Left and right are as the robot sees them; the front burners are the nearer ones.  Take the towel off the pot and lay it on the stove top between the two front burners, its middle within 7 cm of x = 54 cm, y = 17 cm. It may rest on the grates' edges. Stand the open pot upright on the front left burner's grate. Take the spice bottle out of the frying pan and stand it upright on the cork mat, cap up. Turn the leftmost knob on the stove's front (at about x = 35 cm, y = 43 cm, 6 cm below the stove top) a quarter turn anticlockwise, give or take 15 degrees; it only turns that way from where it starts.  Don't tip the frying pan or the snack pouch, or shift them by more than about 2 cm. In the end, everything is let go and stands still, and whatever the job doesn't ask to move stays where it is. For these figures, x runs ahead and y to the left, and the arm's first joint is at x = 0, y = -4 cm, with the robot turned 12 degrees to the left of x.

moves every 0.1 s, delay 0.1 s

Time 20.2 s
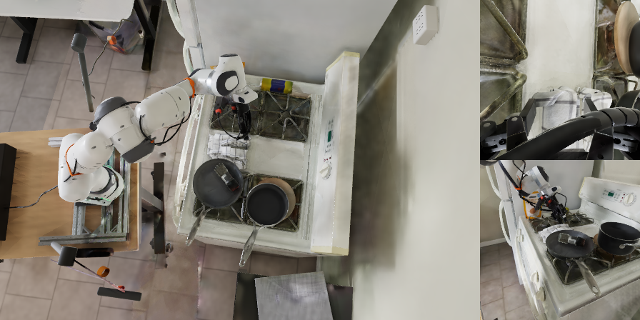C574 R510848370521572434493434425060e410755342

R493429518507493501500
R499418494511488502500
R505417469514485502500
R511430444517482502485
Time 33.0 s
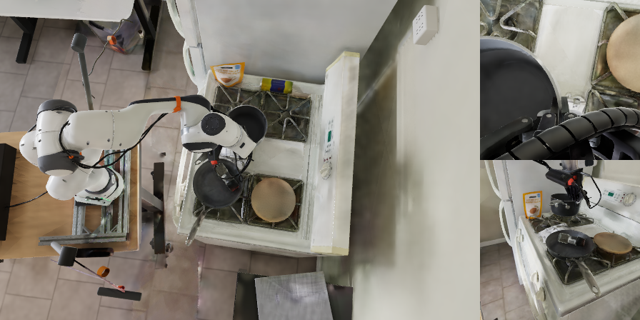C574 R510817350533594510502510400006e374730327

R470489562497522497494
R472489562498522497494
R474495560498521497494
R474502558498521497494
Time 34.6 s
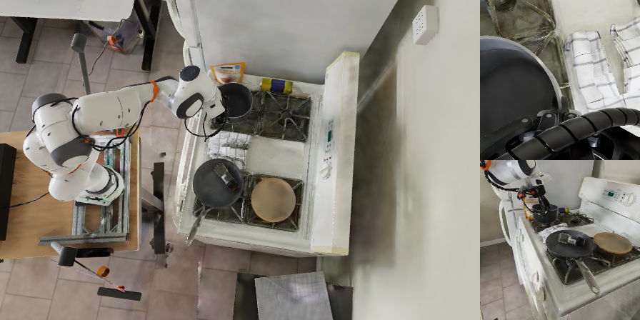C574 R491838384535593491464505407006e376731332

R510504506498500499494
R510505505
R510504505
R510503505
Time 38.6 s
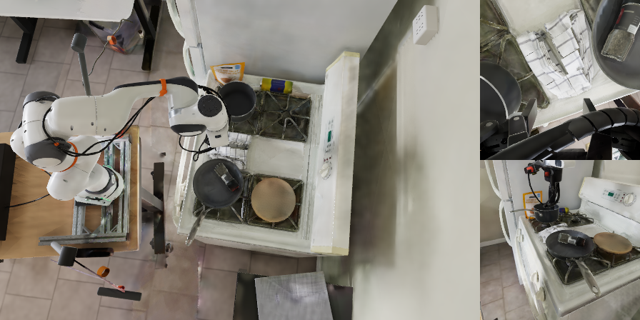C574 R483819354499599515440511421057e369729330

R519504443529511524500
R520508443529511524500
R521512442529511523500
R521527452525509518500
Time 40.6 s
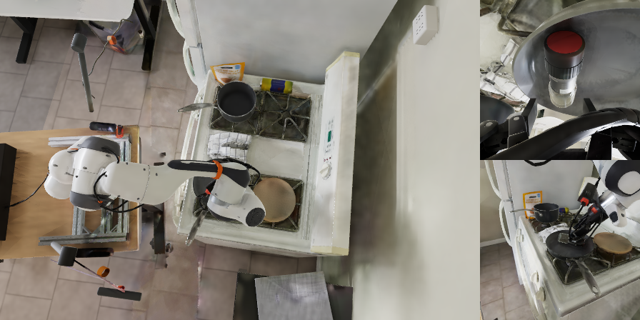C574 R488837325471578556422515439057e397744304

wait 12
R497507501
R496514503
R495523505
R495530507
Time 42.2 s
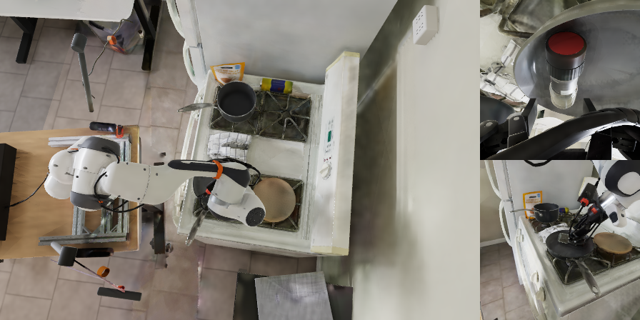C574 R488838325471578556422515440057e397744304

R495531508
R496530508
R496524507
R497520505
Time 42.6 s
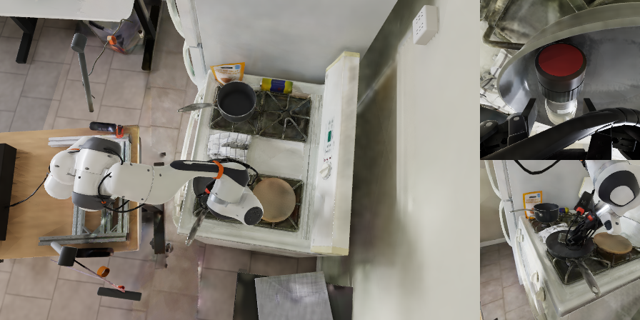C574 R487845326471578556421514440057e398745304

R498513503
R499508502
R500506502500498499460
R500505502500498499460
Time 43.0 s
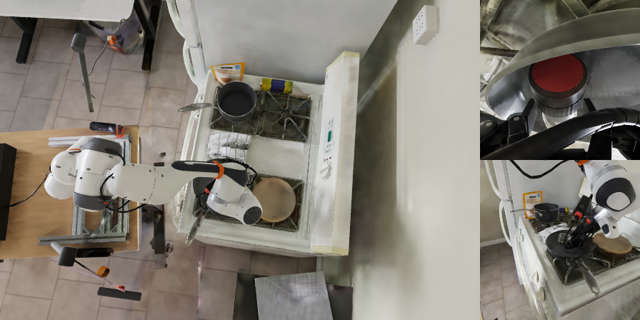C574 R487848327471578556421514441054e399746304

R500505502500498499460
R500505501500498499460
R499505501500499499460
R499505501500499499460
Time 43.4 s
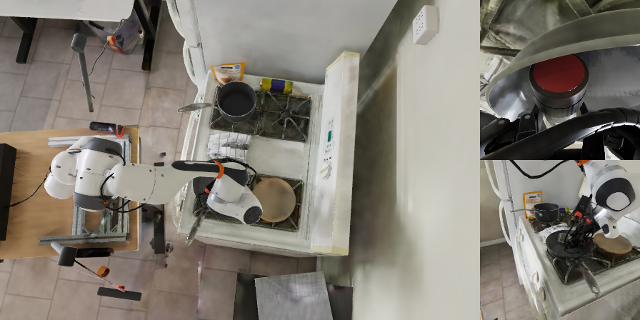C574 R487848327471578556421514440041e399746304

R499505501499499500460
R499505501
R499505501
R499505501
R499505501
R500492501
R500479501
R503461500
R506443499
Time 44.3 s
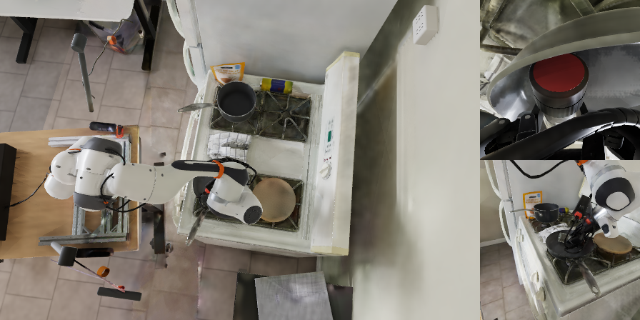C574 R487847328472578556422515439041e398745305

R506434498
R506433497
R503449498
R500466499500502503490
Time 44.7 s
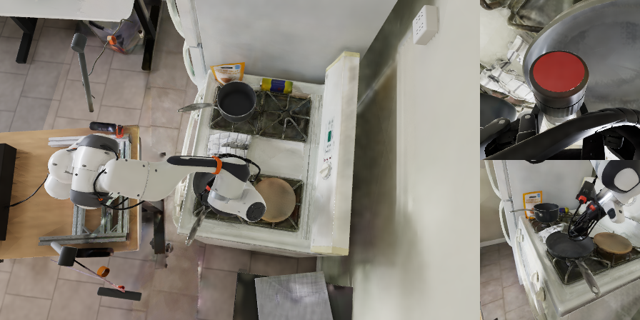C574 R490834327473579555423516438041e397744306

R498480500501502503490
R496486500501502504490
R496486500501501504490
R496486500501501504490
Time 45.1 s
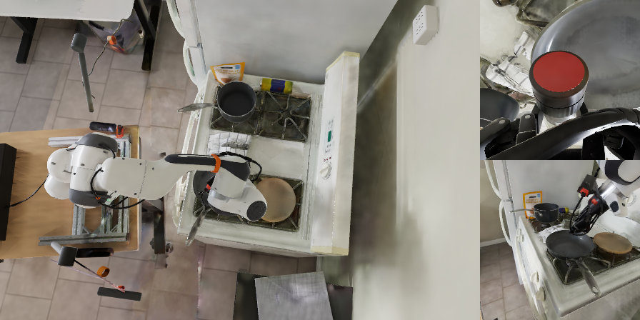C574 R490830327472579554423516438041e396743306

R498487500501501503490
R500490500
R501494500
R501498500
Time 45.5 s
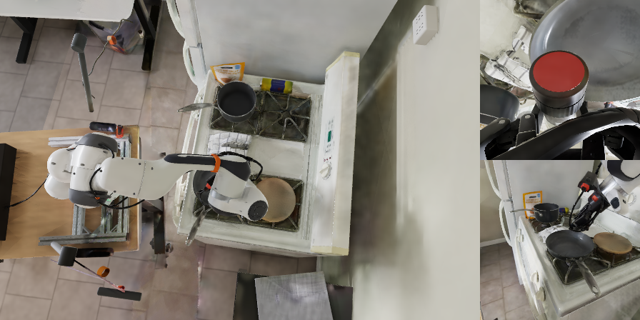C574 R490827327471579554422514439041e396743306

hold
hold
hold
hold
hold
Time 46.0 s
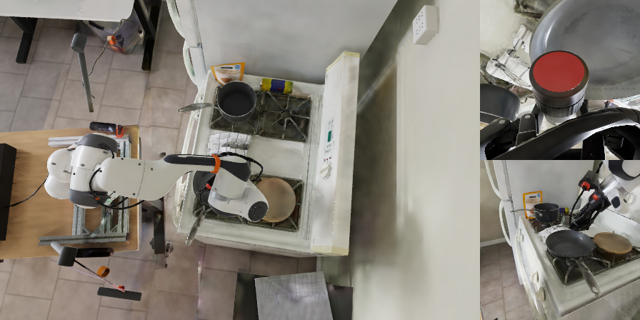C574 R490827327471578555422514439041e396743306

hold
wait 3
R507500496495499494490
R514500492491498490490
R524500485484497483490
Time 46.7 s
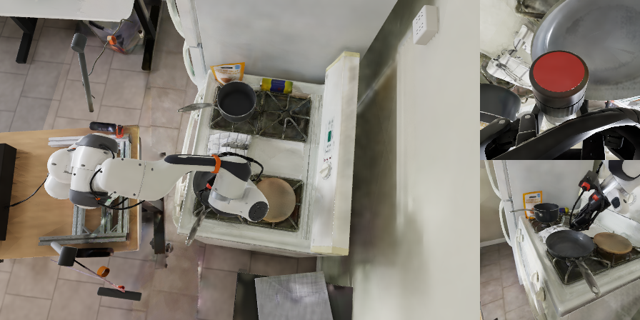C574 R492827327473579555422515439041e396743307

R528500480477495478490
R530498477473494474490
R528498478472493473490
R525499478471492473490
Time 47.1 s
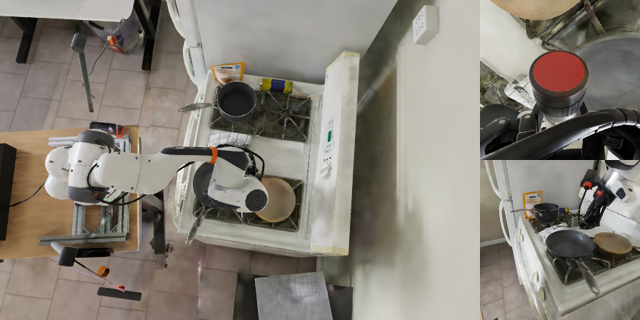C574 R504827322491592537427519435041e394741310

R523500476471492474490
R522500475470492474490
R522499474470492474490
R522498474471492474490
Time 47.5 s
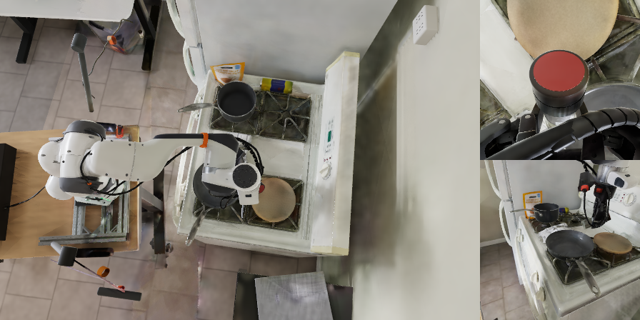C574 R514827316512598515434519427040e390737314

R522497475471493474490
R522496476472494474490
R523494478472494474490
R523493481473493474490
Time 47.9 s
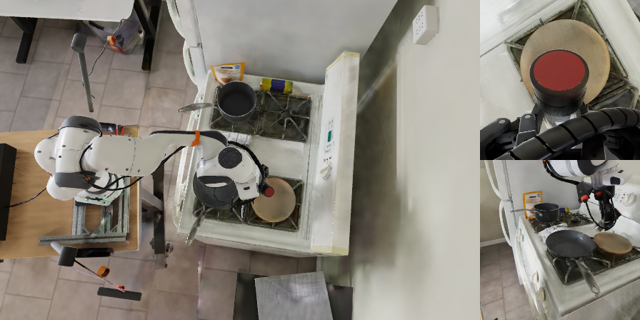C574 R525827308536593489442513420040e387736317

R523493484473492474490
R524498489476492476490
R524503494480492479490
R519506500486492485490
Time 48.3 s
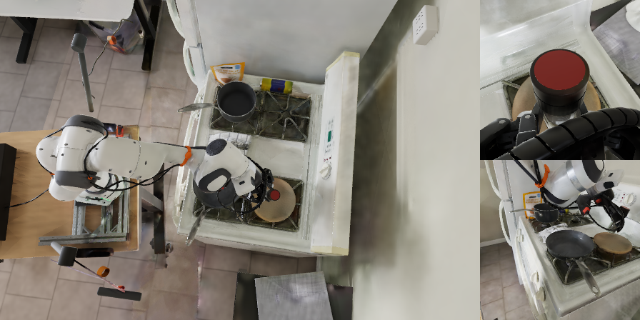C574 R533825300558575467447504416040e389736317

R517516505490493489490
R518522507492493492490
R515523510495494494490
R511523510497494497490
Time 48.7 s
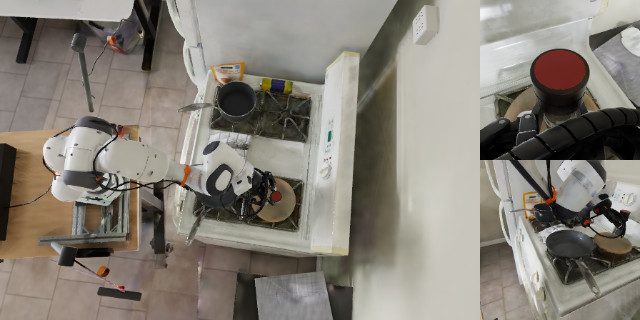C574 R537831298567563460448500414040e394739318

R507518510498494499490
R505513510498494499490
R503509510499494499490
R502507510499494500490
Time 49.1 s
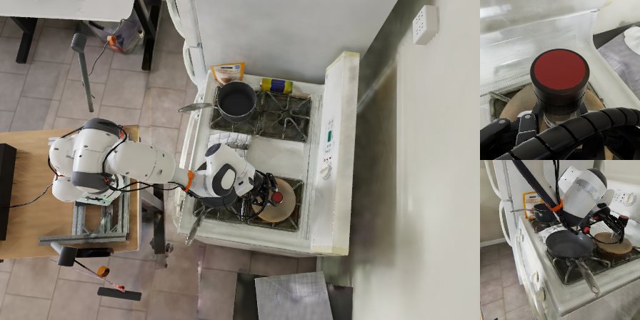C574 R539836298568562460448501414040e398742317

R501507510499494500490
R501506510499494500490
R500507510499494500490
R500507510498494500490
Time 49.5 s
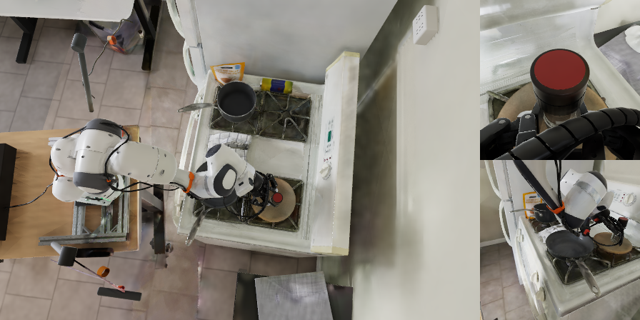C574 R539838298568562460448501414040e399742317

R500505511498494500490
R500503511499494501490
R500503510499494501490
R500503510499494501490
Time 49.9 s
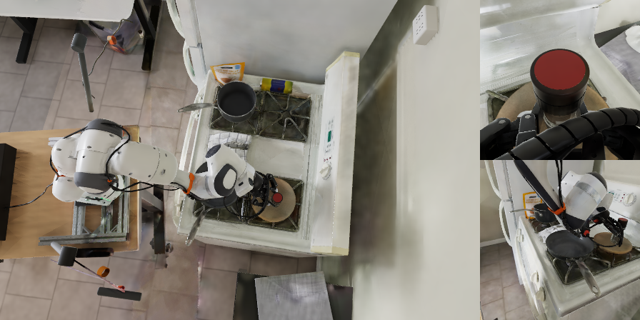C574 R539839298568561460448501414040e399743317

R500503510499494501490
R499503509499495501490
R499503507499496501490
R499503505
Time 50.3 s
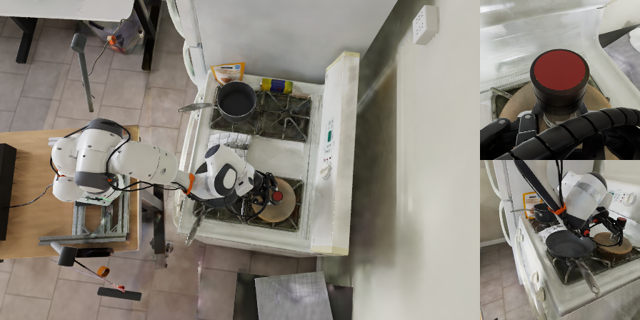C574 R539839300569561462452500412040e399743318

R498503502
R498503501
R498503501
R498503501
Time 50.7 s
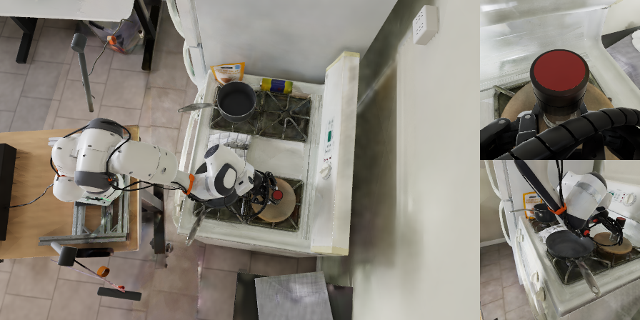C574 R539839300570561463453500412040e399743318

R498503501
R498503501500500501534
R498503501500500501534
R498503501500500501534
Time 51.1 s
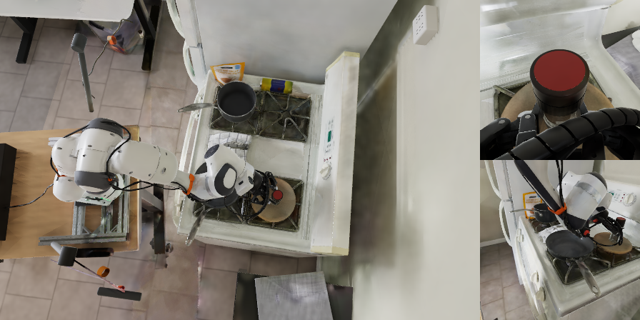C574 R539839301570561463453500412047e399743318

R499501499500500500527
R499496497500501500519
R500494497500501499510
R500494497
